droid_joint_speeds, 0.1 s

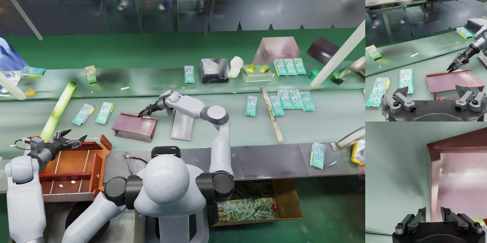R joints -157 -82 100 56 -86 20 32, 571 216 26, -2 81 -58, -91 23 34, 29. L joints 164 -51 -146 -119 -81 35 48, 302 448 327, 76 -31 -57, -38 -93 0, 90. Camera -157 -35 1247, 48 -3 -88, -5 -100 1

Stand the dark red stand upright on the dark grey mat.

[-0.02, -0.02, -0.01, -0.02, 0.00, -0.02, 0.00, 0.69, 0.00, 0.00, 0.00, 0.00, 0.00, 0.00, 0.00, 0.00]
